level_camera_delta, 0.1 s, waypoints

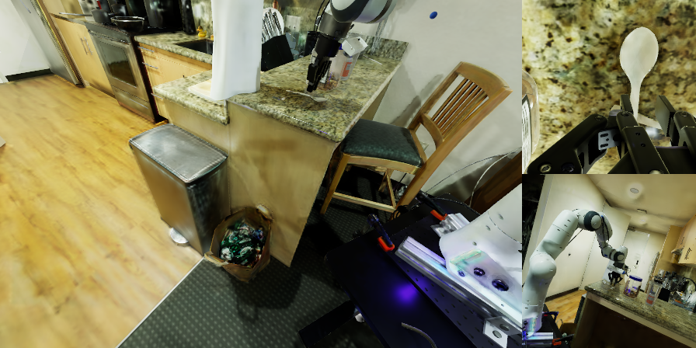R 206 267 777, -13 99 7, -60 -2 -80, 29. Camera 310, 5 67 74, 100 -7 0

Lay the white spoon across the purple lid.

R500517502504501501501
